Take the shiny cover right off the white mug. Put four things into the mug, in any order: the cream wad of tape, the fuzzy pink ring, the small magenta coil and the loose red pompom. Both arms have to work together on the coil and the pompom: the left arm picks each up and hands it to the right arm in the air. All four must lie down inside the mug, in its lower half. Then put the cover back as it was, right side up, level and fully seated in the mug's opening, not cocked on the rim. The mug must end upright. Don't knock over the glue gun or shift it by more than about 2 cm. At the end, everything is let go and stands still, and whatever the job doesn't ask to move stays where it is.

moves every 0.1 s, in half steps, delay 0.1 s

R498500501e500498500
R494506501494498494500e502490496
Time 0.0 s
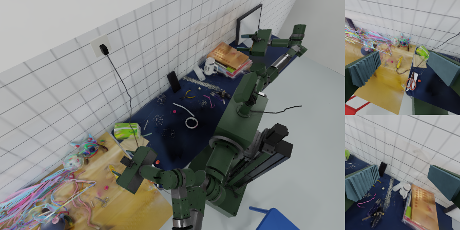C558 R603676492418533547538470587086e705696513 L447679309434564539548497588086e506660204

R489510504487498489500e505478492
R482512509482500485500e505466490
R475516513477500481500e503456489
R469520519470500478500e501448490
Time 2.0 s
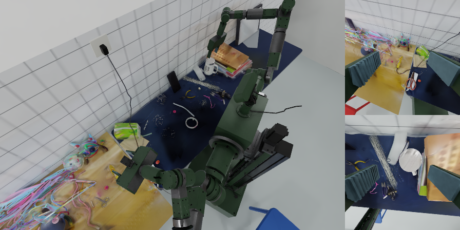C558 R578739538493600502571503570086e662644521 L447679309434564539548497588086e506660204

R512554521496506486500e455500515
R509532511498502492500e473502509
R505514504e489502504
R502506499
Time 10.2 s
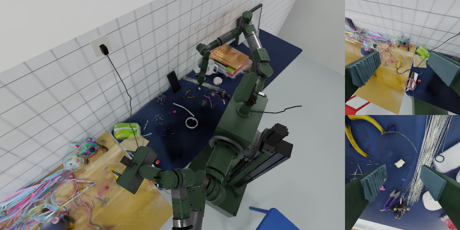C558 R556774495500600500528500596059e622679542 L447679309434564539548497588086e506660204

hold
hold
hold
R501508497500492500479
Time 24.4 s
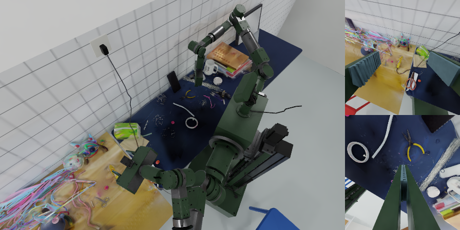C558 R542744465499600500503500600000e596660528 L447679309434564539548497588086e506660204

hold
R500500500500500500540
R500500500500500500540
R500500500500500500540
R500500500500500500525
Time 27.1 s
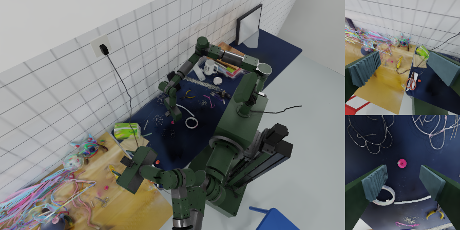C558 R500774416500600500452500588057e543685485 L447679309434564539548497588086e506660204

hold
hold
R501506497500510500480
R501512495500522500480
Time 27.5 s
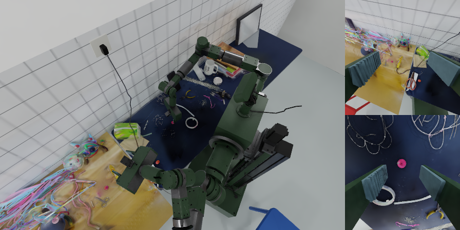C558 R500774416500600501455500589045e543685485 L447679309434564539548497588086e506660204

R501518495500522500493
R501522495500520500500
R501524497500512500500
R500526500
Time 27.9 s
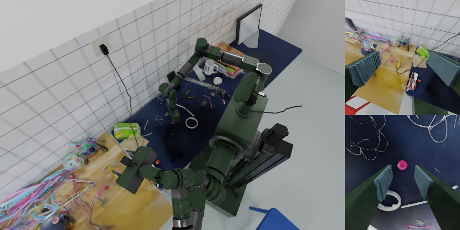C558 R500778416500600501468499595039e543687484 L447679309434564539548497588086e506660204

R500526500
R500524500
R500524500
R502526499
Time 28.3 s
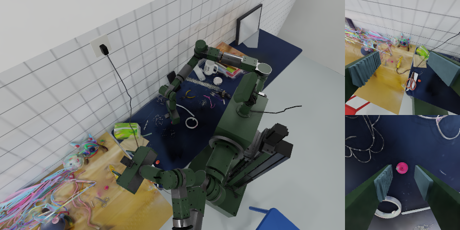C558 R500784416500600501468499595039e542690484 L447679309434564539548497588086e506660204

R502522499
R500518500
R500510500500500500461
R500504500500500500461
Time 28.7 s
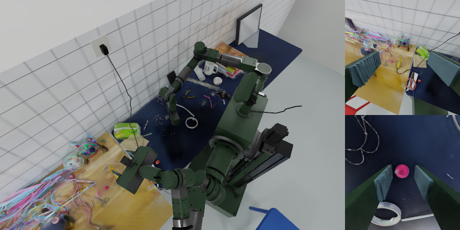C558 R500787416500600501468499595022e542692484 L447679309434564539548497588086e506660204

R499500498498500501477
R499500498498500501484
R500500500500500500484
R500500500500500500484
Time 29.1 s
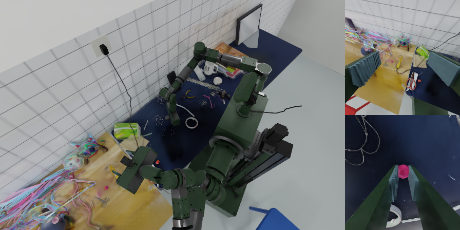C558 R500787415500600500468500595017e542691484 L447679309434564539548497588086e506660204

R500472500
R500446500
R510420508500506500490
R522408517500510500490
R543416537500522500490
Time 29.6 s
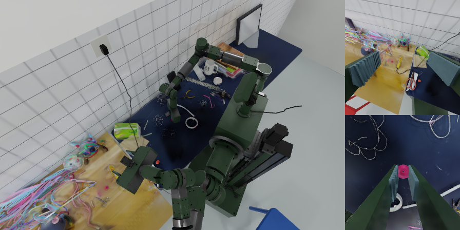C558 R503773417500600500471500596017e545683488 L447679309434564539548497588086e506660204

R563430553500532500490
R567436560501534502490
R566436558501534502490
R567436557500532500490
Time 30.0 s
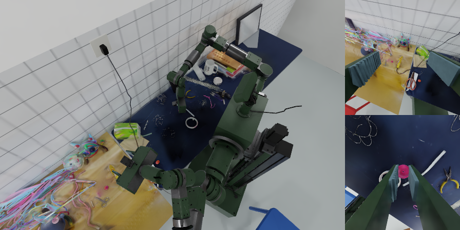C558 R517759428500600501496499600017e556671499 L447679309434564539548497588086e506660204

R567436557500532500490
R567436557500534500490
R570436558500534500490
R566438556500534500490
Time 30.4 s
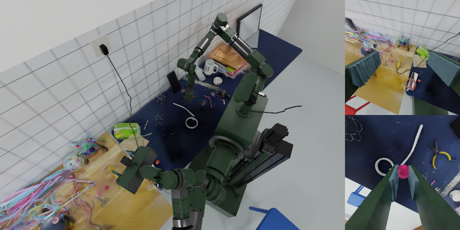C558 R532746440500600501521499598017e571661511 L447679309434564539548497588086e506660204

R565440554501532502490
R547456539499522503490
R529470525498514501490
R513486511500508500490
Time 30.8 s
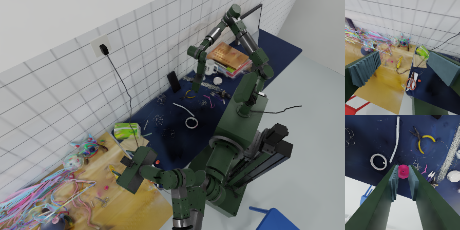C558 R542736448500600500538500592017e584654518 L447679309434564539548497588086e506660204

R504496502
hold
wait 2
R496500516e511500507
R491502562503508501490e542496524
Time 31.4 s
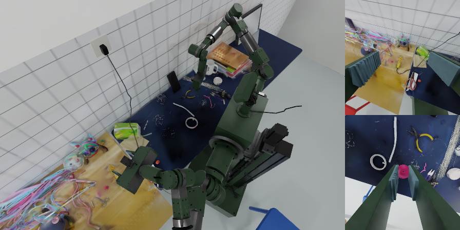C558 R542736450500600500539500592017e590653520 L447679309434564539548497588086e506660204

R488504624505518504490e583494541
R497504677506524506490e624496554
R520508715507528503490e652504555
R553518734504530502490e670516549
